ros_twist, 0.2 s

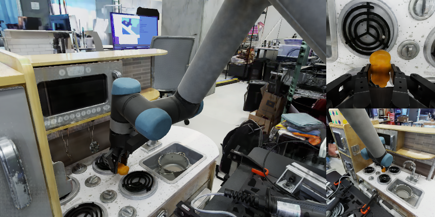R 660 71 75, 18 0 -98, -17 98 -3, 35. Camera 186 389 499, 62 -69 -36, -73 -68 4

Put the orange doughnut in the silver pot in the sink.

twist: {linear: {x: -0.048, y: -0.246, z: -0.021}, angular: {x: 0.01, y: 0.14, z: -0.09}}
gripper: {position: 0.000}
